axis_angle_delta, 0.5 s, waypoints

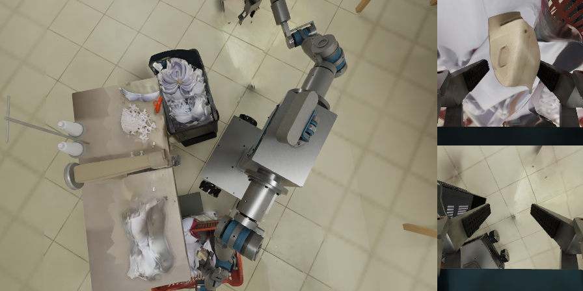R 483 -713 73, 19 -9 -98, -41 -91 0, 79. L -15 727 -309, 26 -5 -96, -18 -98 0, 76. Base. Camera 136 251 1394, 8 -14 -99, -87 -49 0

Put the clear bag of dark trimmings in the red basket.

right position: 0.0 0.0 0.1; gripper: 8.0
left position: 0.0 0.0 -0.3; rotation: 0.53 0.21 -0.82 0.6; gripper: 9.3
base: 0.0 0.0 0.0
